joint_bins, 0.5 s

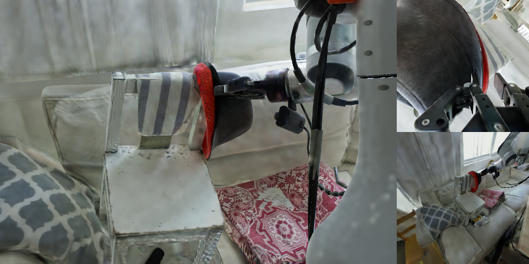R joints -10 33 -16 -118 99 109 -103, 647 -72 500, 62 71 -33, -38 65 66, 30. Camera -204 349 1153, 71 -30 -63, -39 -92 0

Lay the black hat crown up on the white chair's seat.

128 128 128 128 128 128 128 87
